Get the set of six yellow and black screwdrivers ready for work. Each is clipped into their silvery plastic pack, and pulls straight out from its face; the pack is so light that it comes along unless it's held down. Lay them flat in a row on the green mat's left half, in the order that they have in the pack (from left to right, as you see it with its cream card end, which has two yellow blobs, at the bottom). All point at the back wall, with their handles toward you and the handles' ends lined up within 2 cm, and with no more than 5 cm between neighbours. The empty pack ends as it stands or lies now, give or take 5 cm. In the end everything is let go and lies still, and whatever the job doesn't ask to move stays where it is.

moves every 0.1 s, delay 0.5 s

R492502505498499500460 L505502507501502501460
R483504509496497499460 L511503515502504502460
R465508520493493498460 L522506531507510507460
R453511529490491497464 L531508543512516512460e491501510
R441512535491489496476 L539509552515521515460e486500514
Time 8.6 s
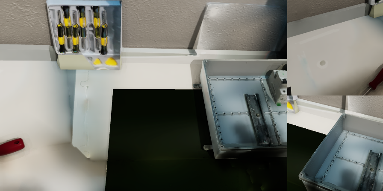C559 R592666324462557573589502545089e597636203 L389666313525559576594502467090e410669208

R438512538494489496490 L542513553515523517470
R435513537498490497500e531486568 L542513555517524518487
R436514536501491498500e524481569 L542512556518524519500
R435518532503493499500 L542512556519523521500
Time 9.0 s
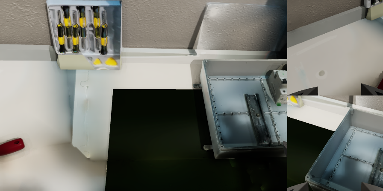C559 R582670331459565564587505550030e604635213 L396668325529554579589516456030e408670212

R436518532506496500500 L542511556520523522500
R435518530509499502500 L543511555521524522500
R434519528511500503500 L541510555522524523500
R433522524513503505500 L538509552520522521500
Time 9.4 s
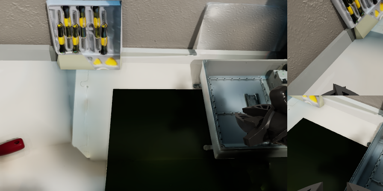C559 R557674347455569557581504559021e616631239 L413674347542544579561550439000e400670222

R434523524515506507500 L535506550519520519500
R433525520516511509500 L525501538513513512500
R432525520517514511500 L518498527507506505500
R432525516516515513500 L509497514504502501500
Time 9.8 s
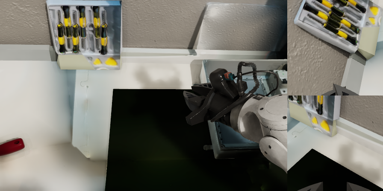C559 R532680362454558567581497559021e617626267 L430680369556536575519582446000e393670240

R436522517515517513500 L504498505
R451516512509512510500
R465510508505507506500
R487503507503504502500
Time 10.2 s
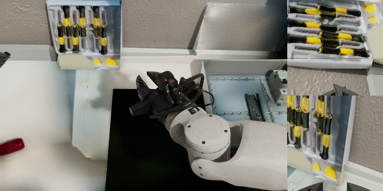C559 R508687374462532587591495541021e601630299 L440682384563535569492592461000e393670257

R493502501e495509499
Re502505497
hold
hold
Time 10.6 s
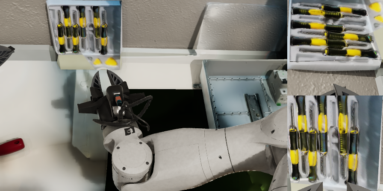C559 R490692380477513596597503523021e577646316 L441682385563534570493592462000e394671260

hold
R494503507501502500500 L506500506
R487506514501505500500 L511501512
R469511526502509499500 L522500525501501500500
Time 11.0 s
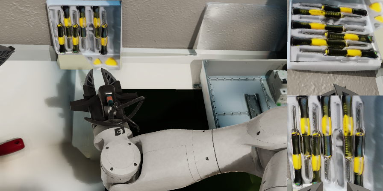C559 R488693380477512597597504523021e573649317 L441682385564533570493592462000e394671261

R456515535503511499500 L531498535502501500500
R448516538501509500500e427528494 L537494539
R449516538499507500500e428523487 L538492539
R467513531498505500500 L527493531
R480507523 L517495522
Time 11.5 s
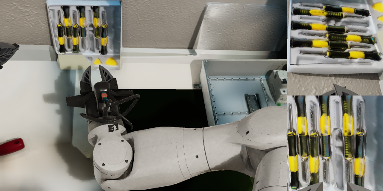C559 R484696386484511598599502516021e563653317 L445683390564533570492592463000e397672266

R494503513 L506498511
R497501503 L503499503
R498501499
R498501499
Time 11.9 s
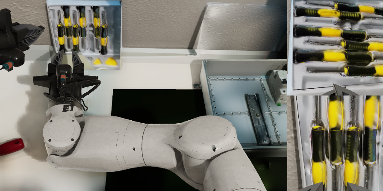C559 R465702401494511599600502506021e540660316 L458682404564532570493593464000e405674278

hold
R498500499
hold
hold
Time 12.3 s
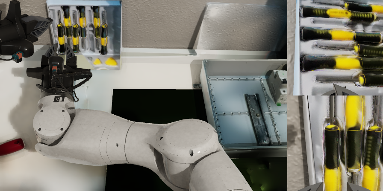C559 R464702404495511599600501505021e534660314 L460681407564532570493593464000e408674283

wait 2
R499502508 L503503509
R498504517 L506506517
R500503520 L508504516
R500502518 L506501512
R501501510501501500480 L501499508
R501500503501501500480 L498498506
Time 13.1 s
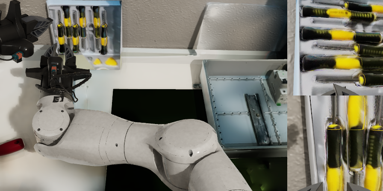C559 R463703405494511599600501506021e532660314 L459682408564532570492593464000e409673284

R501500498500500500487 L498498504
R501499495500500500487 L499498503
R501499491500500500487 L499498502
R501498489 L499498502
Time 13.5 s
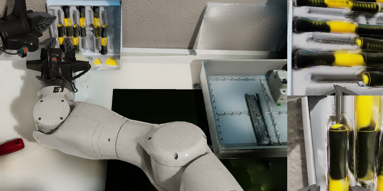C559 R462704412495511599600501505014e529660313 L461683413564532570492593464000e411672288

R502498487 L499498502
R502497486 L499498502
R502498492 L499498502
R502498498 L499498502
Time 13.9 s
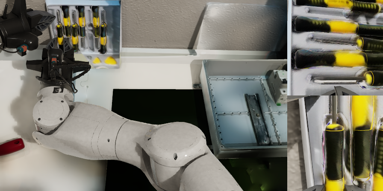C559 R462704409495511599600502505014e529661313 L461683413565532569492593464000e412672289

R502498501 L499498502
R502498501 L499498502
R502499501 L499498502
R502498502 L499498502
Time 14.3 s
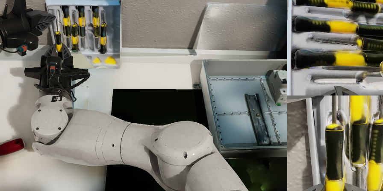C559 R462704404494511599600502505014e532661314 L461683413565533569492593464000e412672289

R501499501 L499498502
L499498502
L499498502
L499498502
L499498502
L499498502
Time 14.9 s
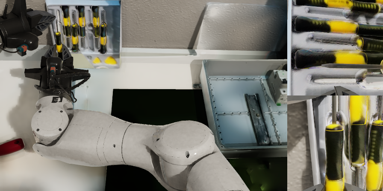C559 R463703404495511599600502505014e533661314 L461683413565533569492593464000e412672289

L499498502
R504502492498499500490 L501499501
R508504483496498499490 L503499500
R523512471483494498490 L502499500
R535519462472491498490
R548517458462491497490
R549517454454491495490
R549511453451494495490
R550509453450497494490
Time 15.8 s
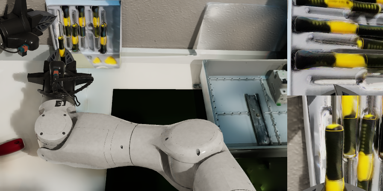C559 R466707397491523597600500509014e544659316 L462683413564533569492593464000e412672288

R546508455453504493490
R544508460458510492490
R528513472471510494490
R514516485483510496490e491492506
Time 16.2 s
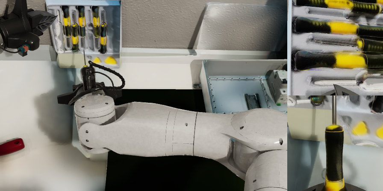C559 R487717377486578561598501520014e567651318 L462683413564533569492593464000e412672288

R504517492492506498490e492491506
R502516499
R500509500500500500514
R498503499500500501507
